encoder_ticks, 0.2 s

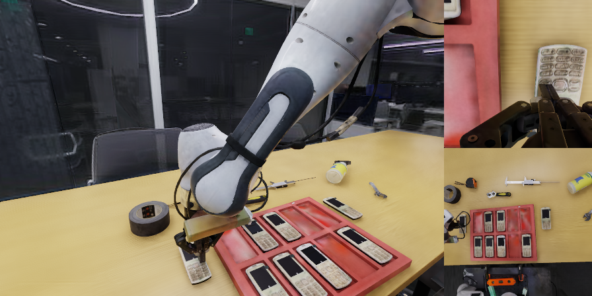R joints 21 30 11 -120 -15 149 43, 491 318 29, 0 0 -100, 0 100 0, 0. Camera 67 458 473, 86 -40 -31, -42 -91 0
2283,2390,2178,687,1878,3746,2539,0

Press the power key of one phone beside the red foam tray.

2272,2374,2186,668,1886,3746,2530,0
